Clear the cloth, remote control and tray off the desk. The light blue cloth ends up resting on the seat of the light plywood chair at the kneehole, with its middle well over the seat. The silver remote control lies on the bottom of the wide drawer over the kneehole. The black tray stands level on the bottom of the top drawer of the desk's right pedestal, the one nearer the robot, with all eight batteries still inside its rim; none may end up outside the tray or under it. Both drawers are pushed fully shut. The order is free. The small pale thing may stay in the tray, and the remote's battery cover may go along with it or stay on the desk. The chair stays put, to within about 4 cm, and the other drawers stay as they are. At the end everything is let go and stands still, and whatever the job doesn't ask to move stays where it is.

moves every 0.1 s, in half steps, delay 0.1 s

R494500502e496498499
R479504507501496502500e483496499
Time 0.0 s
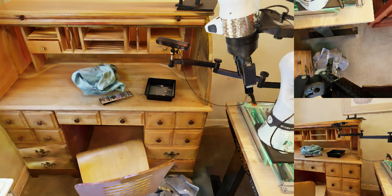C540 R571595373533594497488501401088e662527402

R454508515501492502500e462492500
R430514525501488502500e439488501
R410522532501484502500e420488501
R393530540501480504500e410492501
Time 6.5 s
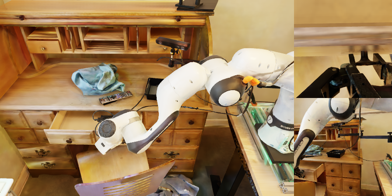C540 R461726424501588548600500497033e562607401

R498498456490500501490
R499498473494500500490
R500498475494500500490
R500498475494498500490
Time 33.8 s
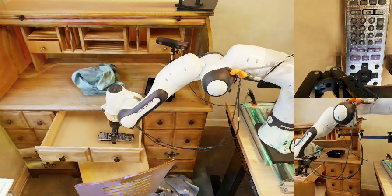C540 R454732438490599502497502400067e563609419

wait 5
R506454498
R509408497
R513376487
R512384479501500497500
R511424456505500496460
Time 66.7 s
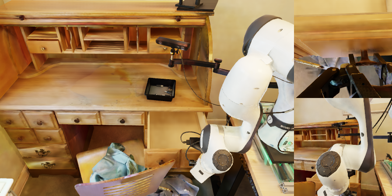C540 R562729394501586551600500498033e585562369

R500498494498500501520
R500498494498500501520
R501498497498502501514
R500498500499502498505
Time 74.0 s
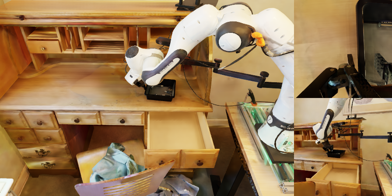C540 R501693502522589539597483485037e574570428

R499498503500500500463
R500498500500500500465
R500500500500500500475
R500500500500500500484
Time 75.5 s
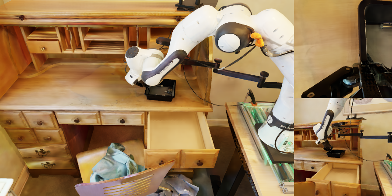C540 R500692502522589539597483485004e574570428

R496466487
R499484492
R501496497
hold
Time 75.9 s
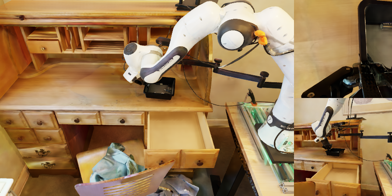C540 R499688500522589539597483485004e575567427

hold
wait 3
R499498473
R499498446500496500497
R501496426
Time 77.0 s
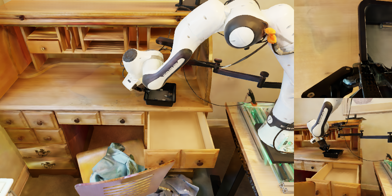C540 R499687483521589539598482488004e577562420

R514498436502496499497
R522500440501496502497
R528500440501496502497
R535500442
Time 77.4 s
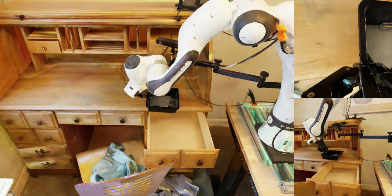C540 R502687469520589540598482491003e579557414

R535498442500496500497
R538500443
R543500446500496500497
R545502447
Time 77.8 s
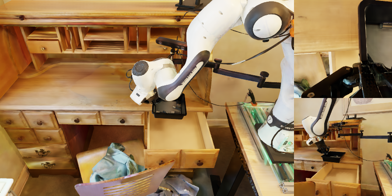C540 R509687457519590540598482493003e584551410

R544502447
R544502447502496499497
R544500447
R544508447
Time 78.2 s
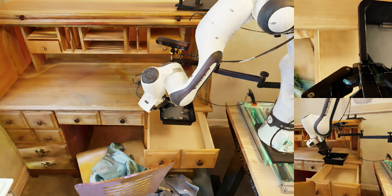C540 R518687446519589541598482495003e589546406

R542514450501498502497
R535532459
R530546463501496502497
R516560480
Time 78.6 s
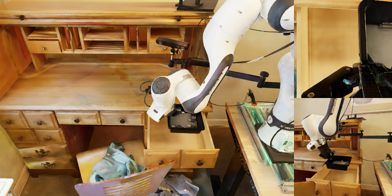C540 R527692436518589542598482496004e591544403

R507568489
R500570500
R496568501
R496568501
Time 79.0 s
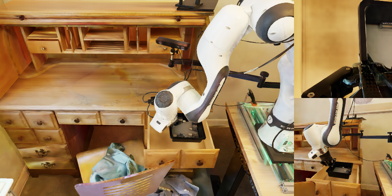C540 R529706434517589542598482497004e584551401

R496568501
R496568501
R496562501
R496542499
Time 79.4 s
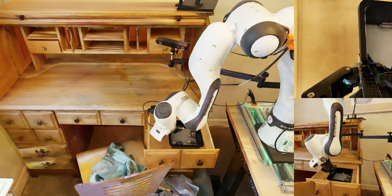C540 R529720434517589542598482497004e576561400

R497532499
R498526501
R499530503
R498528501
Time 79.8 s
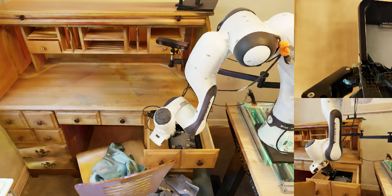C540 R529727434517589542598483497004e572567399

R498520501
R500512500
R498512501
R498514501
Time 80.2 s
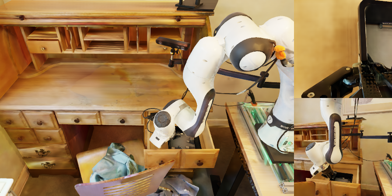C540 R529730434517589542598483497004e570570399

R500518500
R500516500
R498508501500500500526
R497504499500500500526
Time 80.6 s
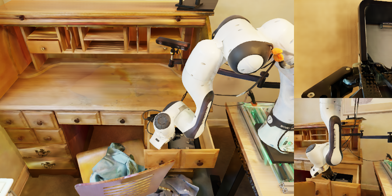C540 R529733434517589542598482497004e570572399

R499504498500500500525
R502504499500500500516
R502504499500500500507
hold
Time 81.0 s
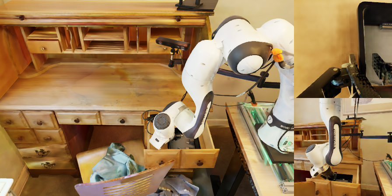C540 R528733434517589542598483497030e570572399

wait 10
R493458479
R484416459
R508390447
R536404450501500502500
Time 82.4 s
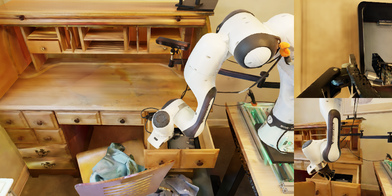C540 R526723429516589542599484497030e573565398

R557444462
R556460473502500506500
R553464476502500506500
R554462473502500506500
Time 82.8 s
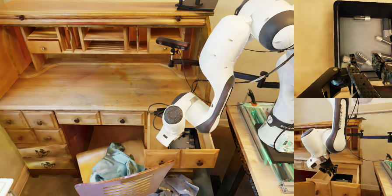C540 R536711420514589543599486497030e584551395

R554460471502500506500
R552460472502500506500
R551466464502500506500
R549470458502500506500
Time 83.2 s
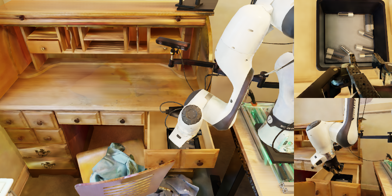C540 R546703414510589544599490497030e593543393

R543476452502500506470
R542482448502500506470
R534488444502500506472
R530494439504500505482
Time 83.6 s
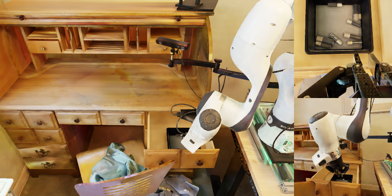C540 R554699403506589545600495497013e601538390

R523500437503500503491
R523502435503500503500
R518518441
R518532446501502504500
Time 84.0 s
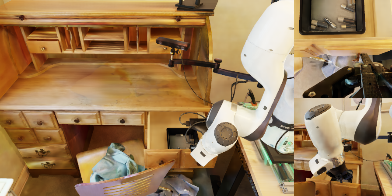C540 R559699390503589546600498498000e603538385

R514554466
R508562480
R502568499
R497568505
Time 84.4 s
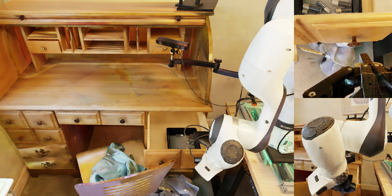C540 R562710383502589546600499497000e597545378

R499568509
R499568509
R497552524
R498536537
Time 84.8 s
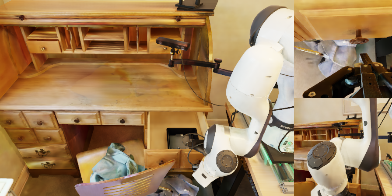C540 R562724385502588547600499497000e588556372

R499512553501500502500
R501502559503500501500
R503496573506500500500
R503498579508500499500
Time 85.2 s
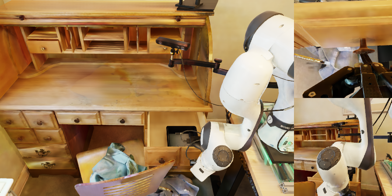C540 R562727395501588547600500497000e585560371

R503498577508500499500
R504498575508500499500
R503498573506500500500
R504498575506500500500
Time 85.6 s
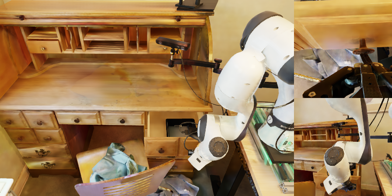C540 R562727410502586552600500497000e583562372

R505498577508500499500
R505498577508500499500
R501500573506500500500
R501500573506500500500
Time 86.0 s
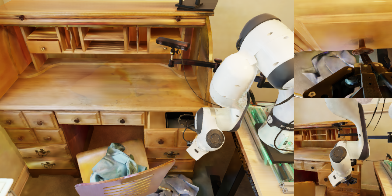C540 R563727424502583556600500497000e581565372

R502500575508500499500
R501500573508500499500
R501500573506500500500
R501500571506500500500
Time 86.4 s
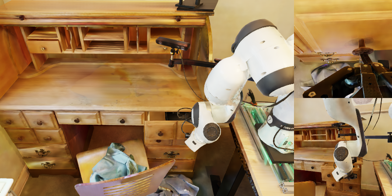C540 R563727439502580560600499497000e577570373

R501500546
R500500538504500501500
R501498534
R500498544504500501500
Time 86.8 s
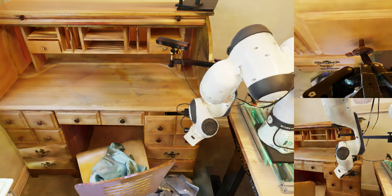C540 R563728448502578562600500497000e575575374

R501498540
R501498529
R501498521
R501498521502500499500
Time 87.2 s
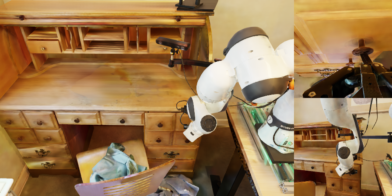C540 R564727454502578563600500497000e573577375

R500498519
R500498519
R500498519
R501498521
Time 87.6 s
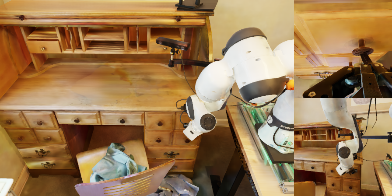C540 R564727457502577563600499497000e572578376

R501498516
R501498508
R499498504
R499498504
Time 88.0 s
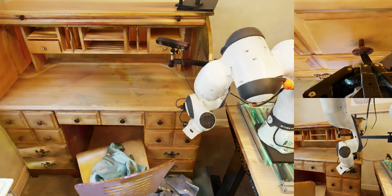C540 R564727459502577563600500497000e572578378

R499498504
R499498504
R499498504
R499498504
R499498504
R499498504
R499498504
R499498504
R499498504
R496472480503500501540
R492444458503500501540
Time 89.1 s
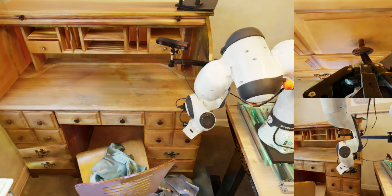C540 R563727459502577563600500497001e573576377

R493426435500500500540
R498430431499500498540
R497436442499500498540
R495438441497500499540
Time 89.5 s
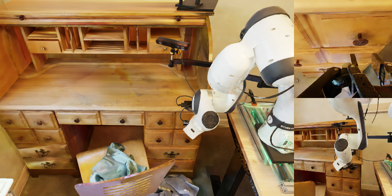C540 R561713448502576565600500497033e582561374

R501464460498500501540
R505490484500500500540
R504510499499500498533
R498506494498500501524
